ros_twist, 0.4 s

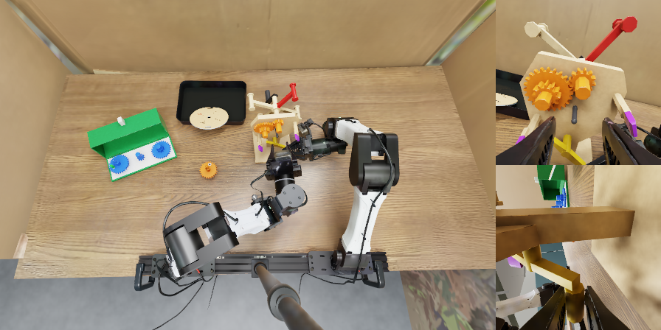R 367 -94 64, -7 97 -23, 1 -23 -97, 15. L 327 -58 199, 100 7 -1, 7 -98 21, 39. Camera 33 34 893, 33 1 -94, -1 -100 -1

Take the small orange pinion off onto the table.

right_twist: {linear: {x: 0.000, y: 0.000, z: 0.000}, angular: {x: 0.00, y: 0.00, z: 0.00}}
right_gripper: {position: 0.000}
left_twist: {linear: {x: 0.001, y: 0.000, z: 0.002}, angular: {x: -0.01, y: -0.01, z: 0.00}}
left_gripper: {position: 0.040}
